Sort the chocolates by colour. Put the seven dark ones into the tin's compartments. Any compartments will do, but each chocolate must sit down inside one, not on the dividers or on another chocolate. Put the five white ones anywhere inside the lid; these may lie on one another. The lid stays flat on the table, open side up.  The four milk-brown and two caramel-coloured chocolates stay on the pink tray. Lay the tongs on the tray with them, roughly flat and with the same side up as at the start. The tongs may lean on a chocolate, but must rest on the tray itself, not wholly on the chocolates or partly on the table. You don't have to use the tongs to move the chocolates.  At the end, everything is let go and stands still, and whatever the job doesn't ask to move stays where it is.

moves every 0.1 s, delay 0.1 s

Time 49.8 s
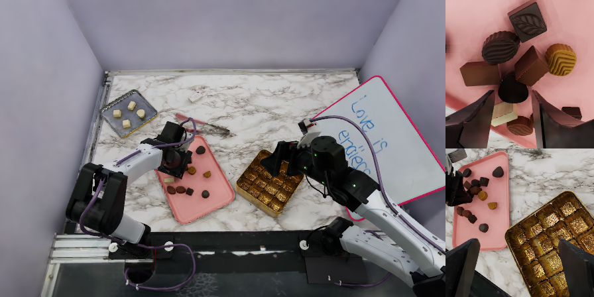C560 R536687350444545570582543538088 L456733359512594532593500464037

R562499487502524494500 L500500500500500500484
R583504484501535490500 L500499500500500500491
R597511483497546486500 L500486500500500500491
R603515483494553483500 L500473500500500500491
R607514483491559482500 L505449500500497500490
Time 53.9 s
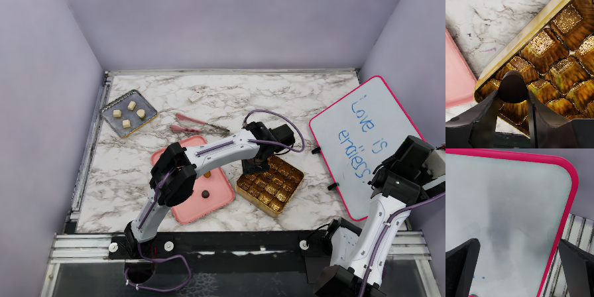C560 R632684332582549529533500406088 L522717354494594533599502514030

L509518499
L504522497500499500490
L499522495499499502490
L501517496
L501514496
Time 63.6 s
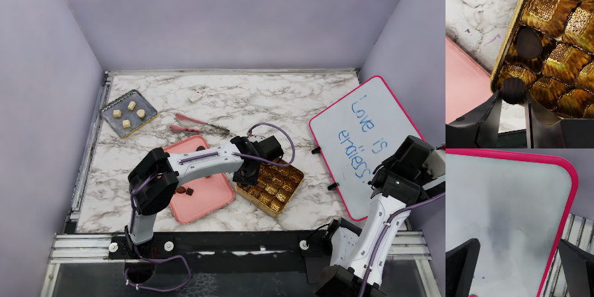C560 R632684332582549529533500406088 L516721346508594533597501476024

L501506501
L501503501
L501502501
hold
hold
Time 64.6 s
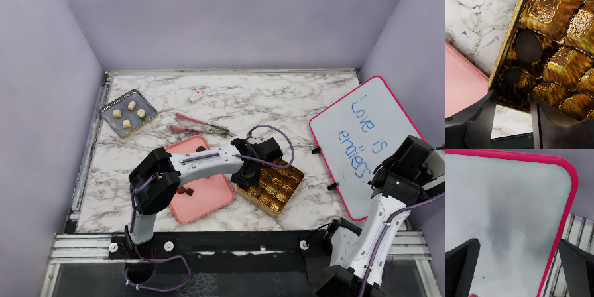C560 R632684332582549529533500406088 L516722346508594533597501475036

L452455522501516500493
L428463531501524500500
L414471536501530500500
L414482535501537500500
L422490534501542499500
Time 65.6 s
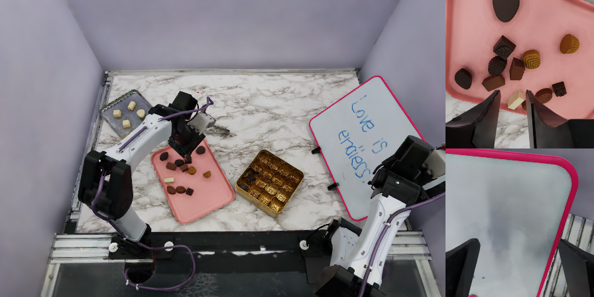C560 R632684332582549529533500406088 L464714369521596520568500427029

L491534508503524495500
L503522506503516495500
L507508506503509495500
L506498508504505495500
L504496506503502496500
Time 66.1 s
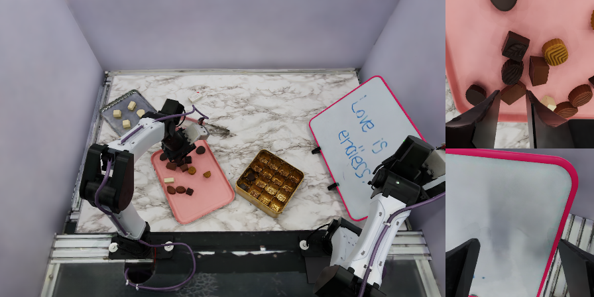C560 R632684332582549529533500406088 L458725370526595514549500413029

L503496504502501496500
L503497502501500497500
L502497501
L501497501
L500497500
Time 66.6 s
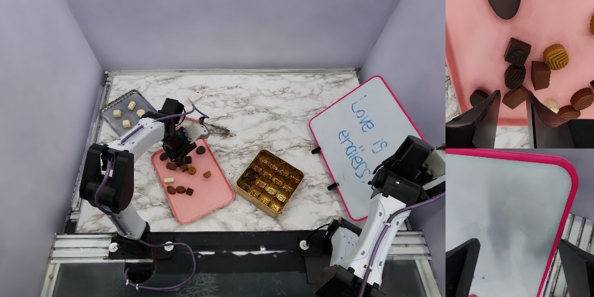C560 R632684332582549529533500406088 L459725371529595515548500412029

L500498500
L500498500
L500498500
L500498500
L500498500
L500498500
L500498500
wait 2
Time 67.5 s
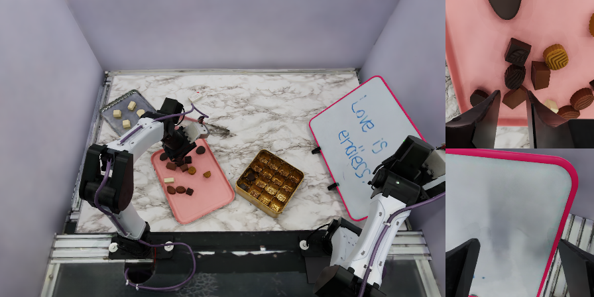C560 R632684332582549529533500406088 L459724371530594516548500412029

hold
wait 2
L500505503500500500507
L501509505501500499507
L501514505501500499506
L500518504
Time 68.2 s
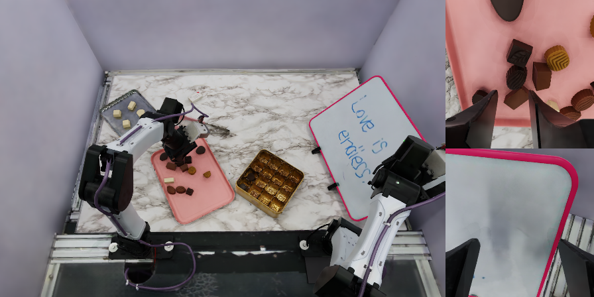C560 R632684332582549529533500406088 L459724372530594517548501412035

L500521502
L500522502
L499523499
L498523496496500501500
L498518497496500501500
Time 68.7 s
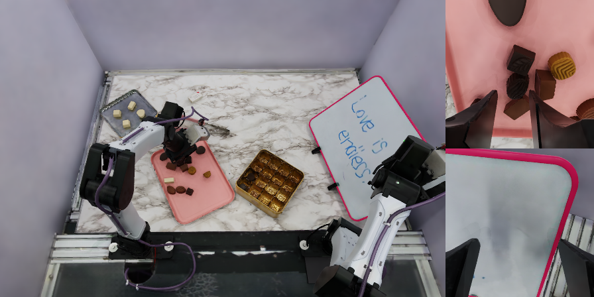C560 R632684332582549529533500406088 L459729371530594518548502412035

L499514499497500501500
L499511499
L499510499
L499510499
L499509498
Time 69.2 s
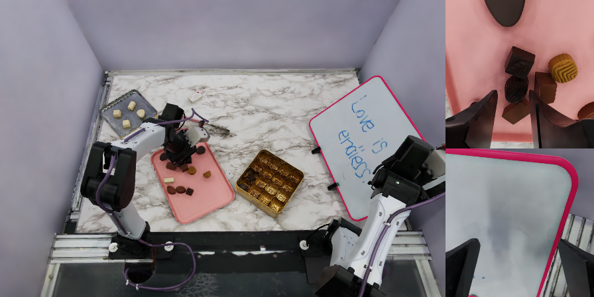C560 R632684332582549529533500406088 L459730372530594518548501412035

L499509498
L499506498
L499503499
hold
hold
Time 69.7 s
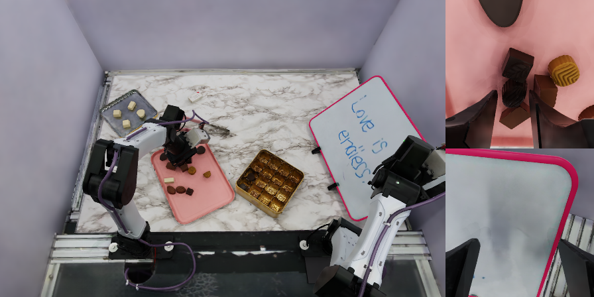C560 R632684332582549529533500406088 L459733371529594516548500412035

hold
L499499500500500500481
L499499500500500500481
L500499500500500500486
L500499499500500500491
L500485499500500500491
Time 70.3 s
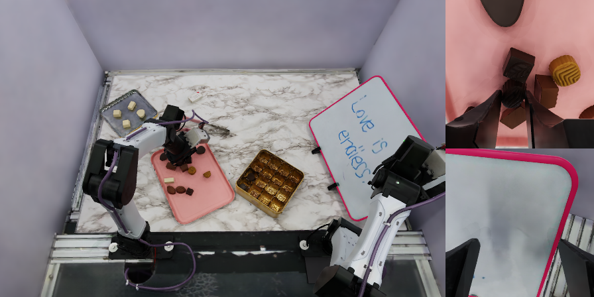C560 R632684332582549529533500406088 L459733371529594516548500412026

L500470499500500500491
L507445496
L515420496
L540421485503499499490
L560436469
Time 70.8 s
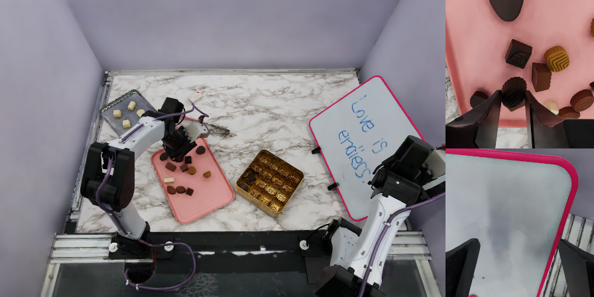C560 R632684332582549529533500406088 L461721372530594516548500413026

L574465452497498501490
L575484449496495503490
L573489457498492503490
L575490464501490502490
L577492469501489501490
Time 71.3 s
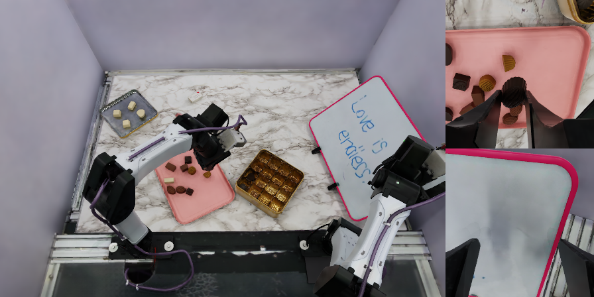C560 R632684332582549529533500406088 L494710353531594513542498409026

L579493468502489501490
L577497470503489500490
L575499471503490499490
L552508481503491500490
L532515491503492500490
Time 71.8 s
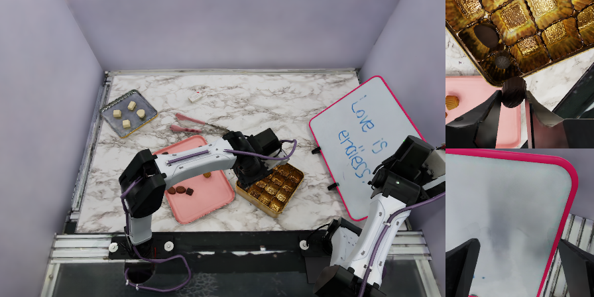C560 R632684332582549529533500406088 L521713340529595512545498411026

L513509502504492499490
L508501507505494498490
L507497505504496498490
L505497504504498499490
L504498503504498499490
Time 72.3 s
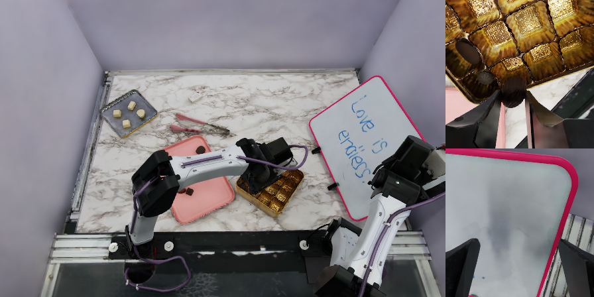C560 R632684332582549529533500406088 L526716338528595514550498413026

L504497503504499499490
L504498502503499499490
L502498501
L502498500
L501498499
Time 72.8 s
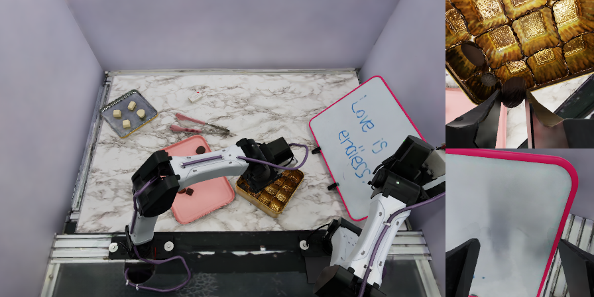C560 R632684332582549529533500406088 L526716339528594517552500414026

L501498499
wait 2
L503503501500500498490
L505508502501500497490
L504514502
L501518500
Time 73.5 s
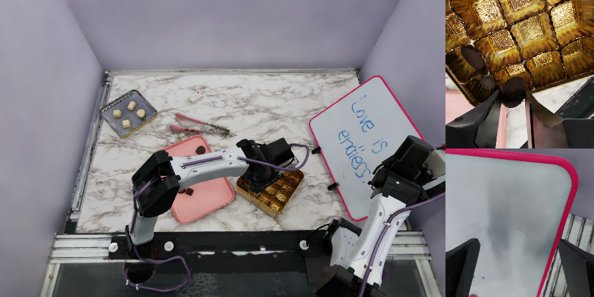C560 R632684332582549529533500406088 L527717340530594518551500414026

L498517499499500501490
L497515499
L498511499
L497511499
L497508498
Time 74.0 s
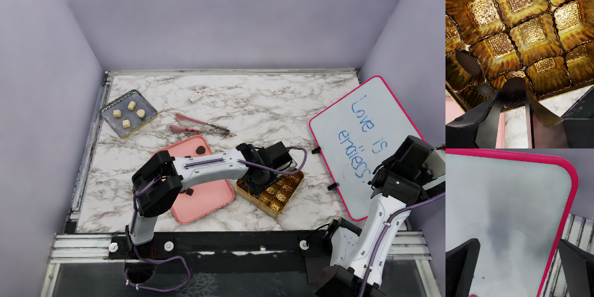C560 R632684332582549529533500406088 L527721339530594518551500414026

L498507499
L498507498
L497507498
L498506498
L498505499
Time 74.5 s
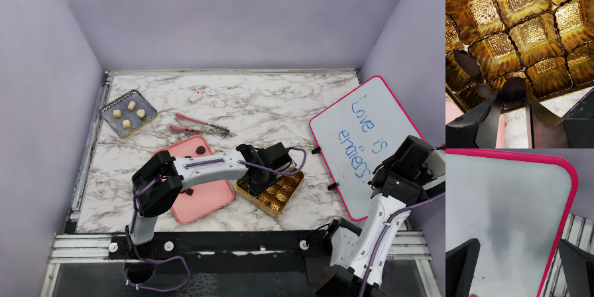C560 R632684332582549529533500406088 L526722339530594518551500414026

L500503499
hold
hold
hold
hold
L500499500500500501514
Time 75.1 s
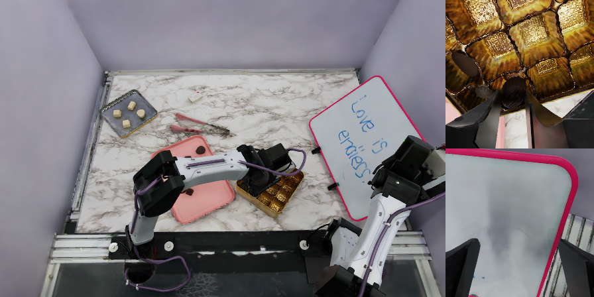C560 R632684332582549529533500406088 L526723339529594518551500414026

hold
L499482501
L498464503500500500492
L480454521500500500491
L461452537500500499493
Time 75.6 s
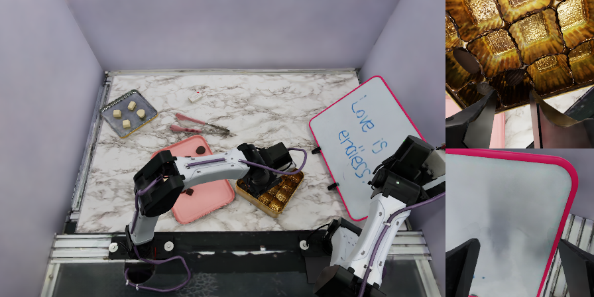C560 R632684332582549529533500406088 L526720339528594517551500414033

L438464553
L426471562
L426479560501504499500
L427488553500507500500
L430495550499509500500
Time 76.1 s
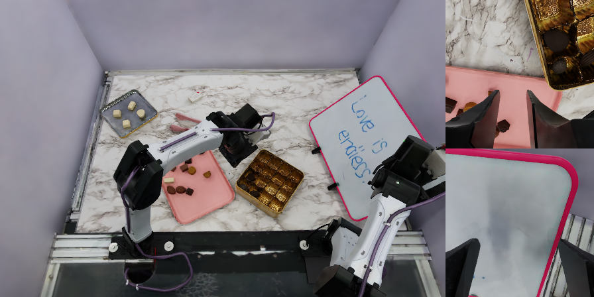C560 R632684332582549529533500406088 L505711363527594520558501418030

L432497550499509500500
L441512544499509499500
L451527540499509499500
L473536525499509498500
L490539513500509498500
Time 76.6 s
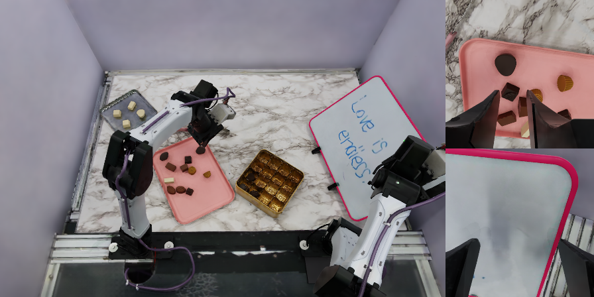C560 R632684332582549529533500406088 L479716382525595519557501418030

L501525503500507497500
L506510503502506496500
L507499505503504496500
L505498503502504496500
L504498500501503497500
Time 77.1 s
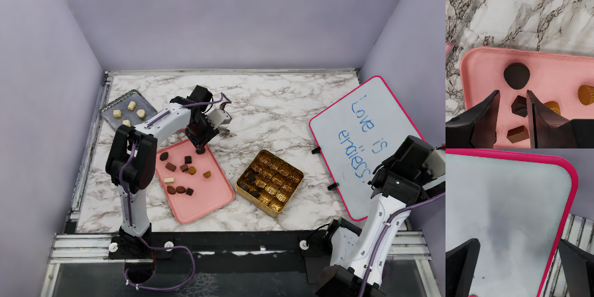C560 R632684332582549529533500406088 L477724384526595518554501416030

L503498498500503498500
L502498498500502498500
L501498499
L501497499
L500497500
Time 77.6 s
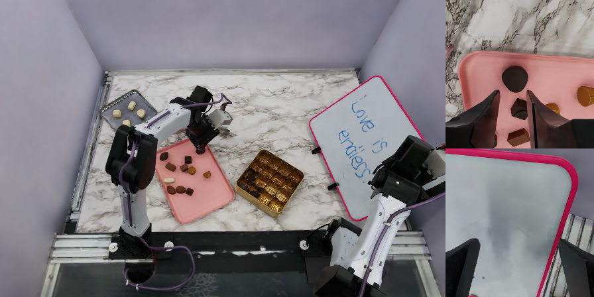C560 R632684332582549529533500406088 L478725384528594516551499414030

L500496501
L499496501
L499496501
L499497501
L501503504502500499515
L502509507503500499515
L502516506503500499511
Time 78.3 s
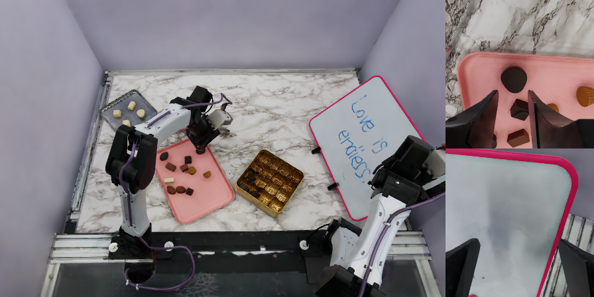C560 R632684332582549529533500406088 L479725384529594517551500414038

L501520504
L499521501500500500500
L499521499498500501500
L499516500
L499514500
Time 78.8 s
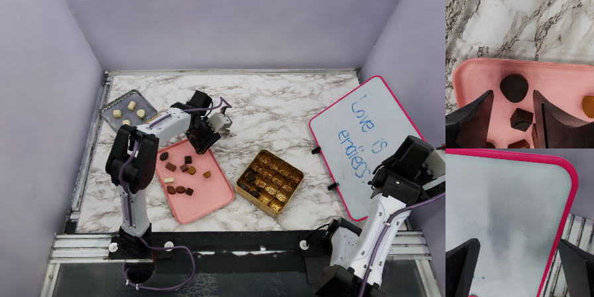C560 R632684332582549529533500406088 L479729384530594519551501414044

L499514499
L498514498497500502500
L498513498497500502500
L498509498
L499503499
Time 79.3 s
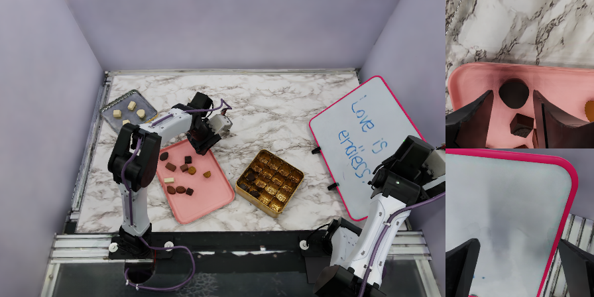C560 R632684332582549529533500406088 L479732384529594517551500414044

hold
hold
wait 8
L500499501501500500478
L499498501501500500478
L499498501501500500484
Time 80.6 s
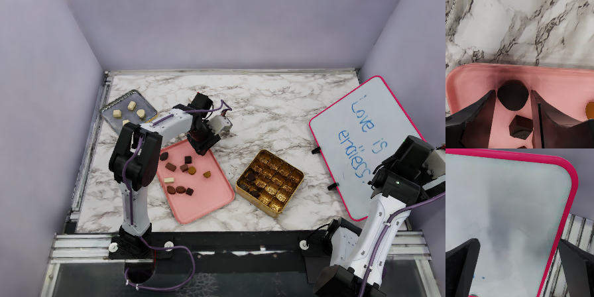C560 R632684332582549529533500406088 L478733384529594516551499414032

L499498501501500500491
L500486501501500500491
L499474501500500500491
L505451497501497500490
L511429495501495499490
L530425484502491499490
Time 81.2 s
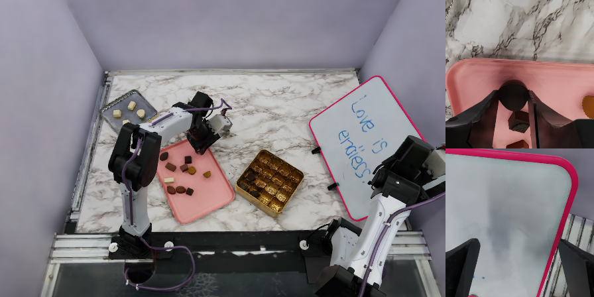C560 R632684332582549529533500406088 L478729383528595515552499414032

L546432470501488499490
L560459452498485500490
L564481445495482501490
L562492448495478502490
L562492454498476501490
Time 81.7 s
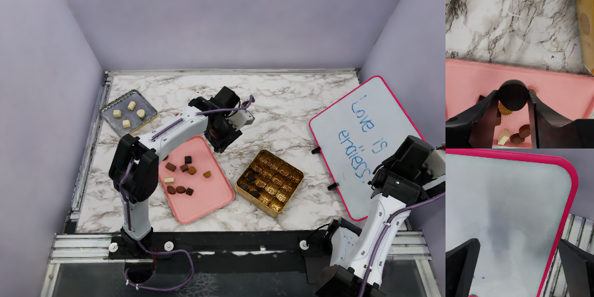C560 R632684332582549529533500406088 L501711369527594520559500419032

L564494460499475501490
L565500461499475501490
L560509462498477502490
L555514464498479502490
L536520475499483502490
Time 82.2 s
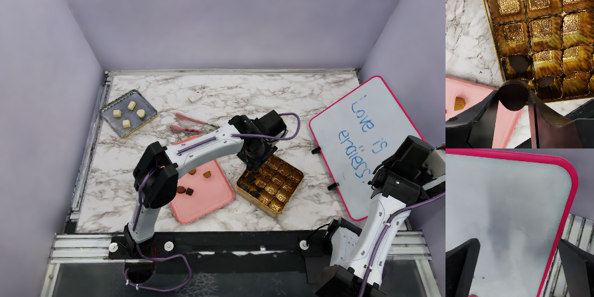C560 R632684332582549529533500406088 L527710352525594524572499431032

L520524487500486502490
L505518499501489502490
L501512505502492502490
L501509504501494502490
L502509503501496502490
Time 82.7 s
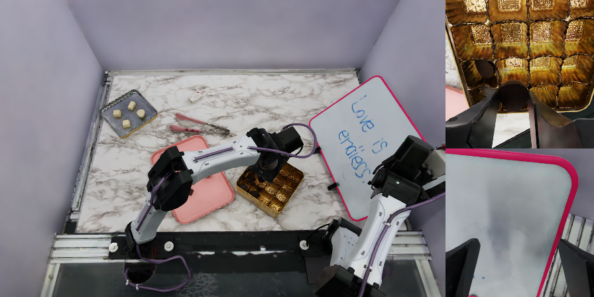C560 R632684332582549529533500406088 L532714348522594526578499437032

L502509503501496502490
L502508503501497502490
L502507502
L502502502
L503498501
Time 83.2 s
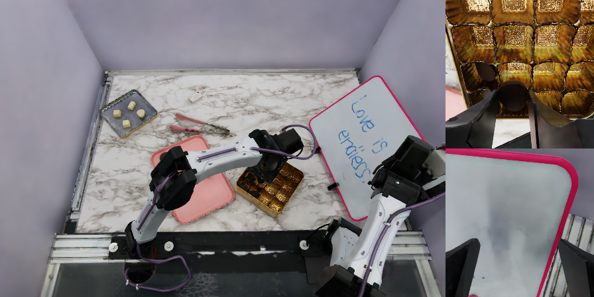C560 R632684332582549529533500406088 L532717348519595526580501440032

L503495501
L503496500
L503496500
L503496501
L502496501
L501497501
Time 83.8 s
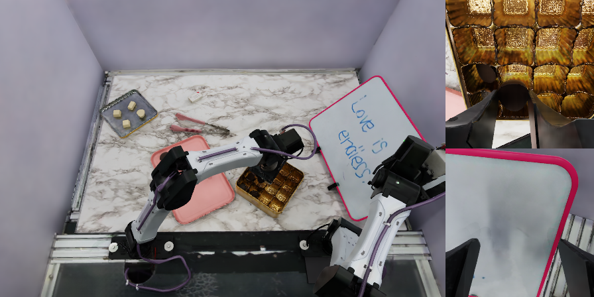C560 R632684332582549529533500406088 L532717349519594527580501441032

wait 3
L502504500500501499490
L505509502501501498490
L504514501
L501519500
L494523497498500502490
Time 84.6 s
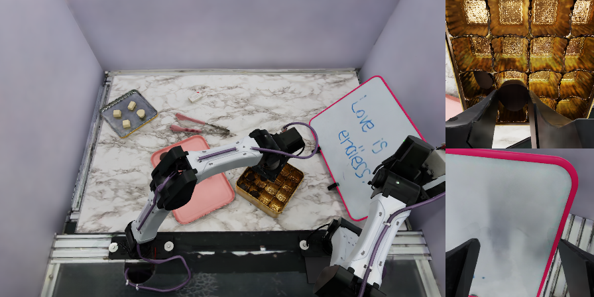C560 R632684332582549529533500406088 L534717350522593529580499441032

L491522495497500504490
L493517496498500503490
L494514495498501503490
L494513496498501503490
L493513496498501503490
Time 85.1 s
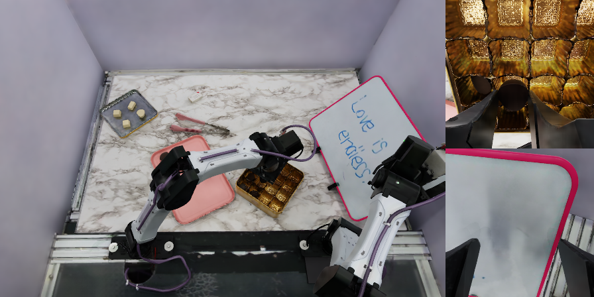C560 R632684332582549529533500406088 L534720350522593529580499441032

L493513496498500503490
L493513495498501503490
L494510495498501503490
L497506497
L499502499
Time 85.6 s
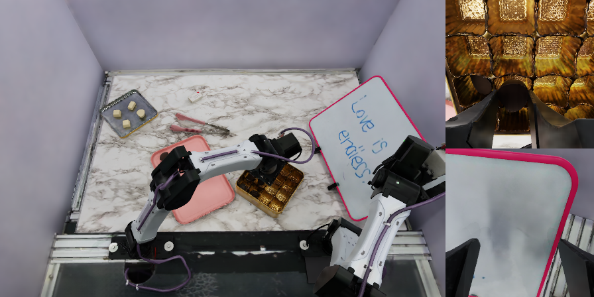C560 R632684332582549529533500406088 L533722349520594528580501441032

L499502499
L499502499
L500502499
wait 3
L500499500500500500514
hold
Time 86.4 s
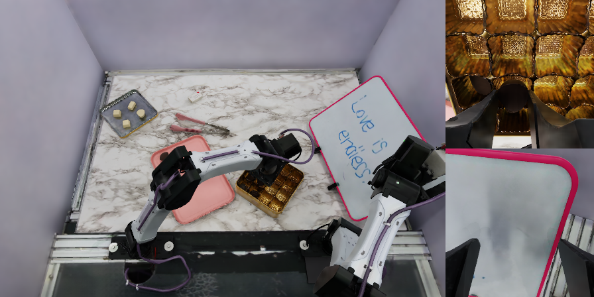C560 R632684332582549529533500406088 L532723349520594527580501440033

L499481500
L497464501500499500492
L472456509500499500491
L449453517500499499493
L420465523
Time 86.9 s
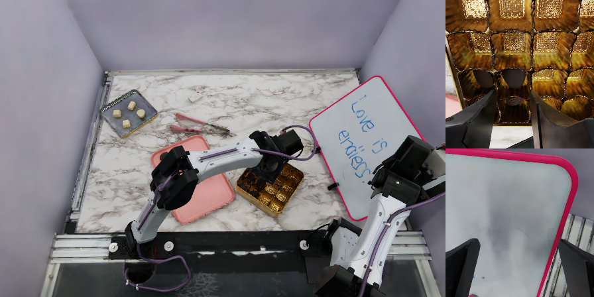C560 R632684332582549529533500406088 L530717350520594527579500439036

L405470529
L405477530
L413484528502502498500
L418489527502504497500
L420491528503505497500
